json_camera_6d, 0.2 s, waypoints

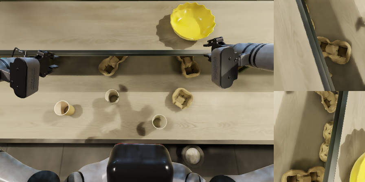R 259 -148 533, -15 -33 93, -21 -91 -35, 31. L -304 -106 539, 23 -29 93, -30 89 35, 32. Camera 858, -1 -29 -96
{"right": {"position": [0.259, -0.148, 0.533], "rotation": [-0.967, 0.246, -0.073, -0.206, -0.912, -0.354], "gripper": 0.031}, "left": {"position": [-0.304, -0.106, 0.539], "rotation": [0.926, 0.360, -0.113, -0.301, 0.886, 0.351], "gripper": 0.032}}

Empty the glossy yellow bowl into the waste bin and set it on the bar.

{"right": {"position": [0.265, -0.109, 0.534], "rotation": [-0.968, 0.241, -0.073, -0.204, -0.919, -0.338], "gripper": 0.032}, "left": {"position": [-0.304, -0.106, 0.539], "rotation": [0.924, 0.362, -0.120, -0.301, 0.886, 0.352], "gripper": 0.032}}
